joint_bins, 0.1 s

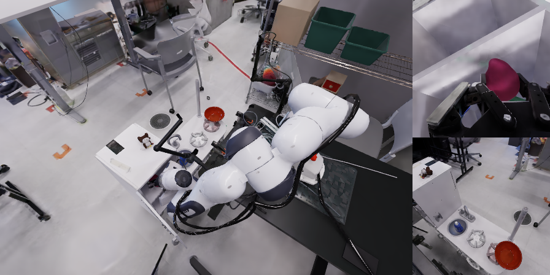R joints 82 78 -27 -93 71 190 31, 506 452 207, 61 9 -79, 29 90 33, 50. Camera 46 609 1172, 35 -46 -81, -80 -61 0

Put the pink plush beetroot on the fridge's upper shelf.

128 128 128 128 129 128 128 30
